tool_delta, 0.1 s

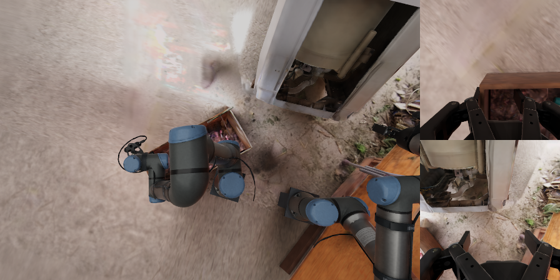R 673 784 177, 14 87 46, 96 -2 -27, 87. L -365 1239 105, -10 98 18, 88 0 48, 55. Camera 1456, 1 99 17, 100 -1 0

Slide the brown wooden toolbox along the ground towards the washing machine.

R500500500500500500501 L512506501500501502499
